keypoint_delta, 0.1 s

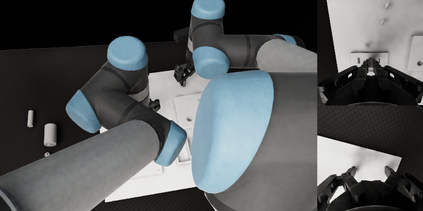R 114 746 530, 0 100 0, 91 0 42, 78. L -61 713 366, 0 100 0, 99 0 16, 12. Camera 760, 0 87 50, 100 0 0

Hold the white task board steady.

R500500500500500500500500500 L500501500488501498511501502
